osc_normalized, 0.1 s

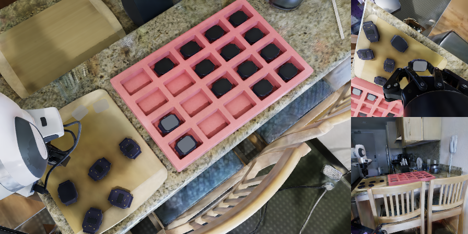R 494 279 62, -1 0 -100, 40 92 -1, 61. Camera 308 -38 848, 35 0 -94, 0 -100 0

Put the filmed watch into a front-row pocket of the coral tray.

[0.041, -0.086, 0.008, 0.001, -0.001, 0.063, -0.13]
